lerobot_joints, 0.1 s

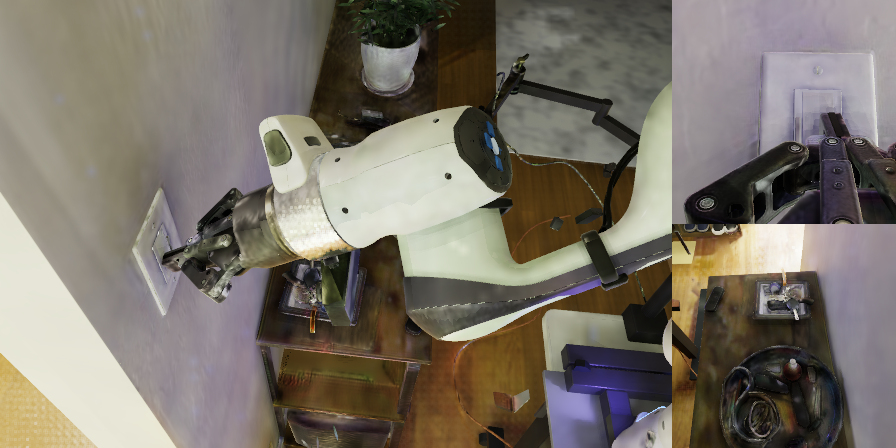R joints 54 -11 -52 -121 -35 169 26, 695 14 559, 82 0 -57, 0 100 0, 0. Camera 489 334 1046, 7 -62 -78, -99 -12 0
{"j1.pos": 53.6, "j2.pos": -10.8, "j3.pos": -52.3, "j4.pos": -120.6, "j5.pos": -34.7, "j6.pos": 168.6, "j7.pos": 26.4, "grip.pos": 0}

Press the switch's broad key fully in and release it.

{"j1.pos": 55.0, "j2.pos": -10.7, "j3.pos": -53.8, "j4.pos": -120.4, "j5.pos": -32.3, "j6.pos": 168.3, "j7.pos": 24.1, "grip.pos": 0}
